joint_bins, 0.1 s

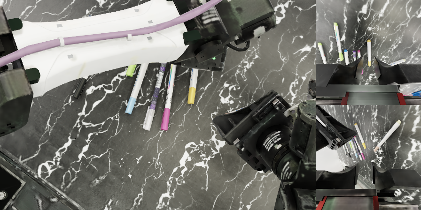R joints 30 98 61 -15 -19 43, 321 -38 94, 36 57 -74, 0 -79 -61, 39. L joints -32 127 104 -55 -19 -57, 400 79 55, 34 16 -93, 45 -89 1, 33. Camera 178 -4 760, 15 12 -98, 58 -82 -2

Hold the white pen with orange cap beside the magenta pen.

128 128 128 129 127 128 109 128 128 128 128 128 128 90
